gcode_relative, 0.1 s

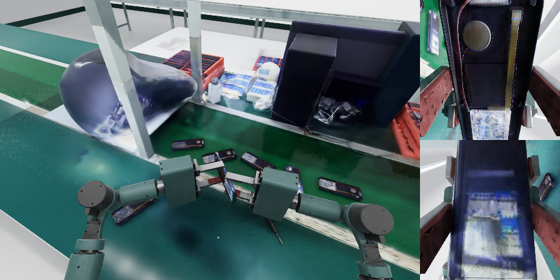R 590 -51 187, 30 95 -1, 0 0 -100, 55. L 625 -21 186, 31 -95 0, 1 0 100, 55. Base. Camera 302 -2 620, 72 1 -69, 1 -100 0

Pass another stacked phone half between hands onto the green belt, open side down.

T1 G91 G1 X0.0 Y0.0 Z0.0 A0.0 B0.0 C0.0 S14.5
T2 G91 G1 X0.0 Y0.0 Z0.0 A0.0 B0.0 C0.0 S20.3
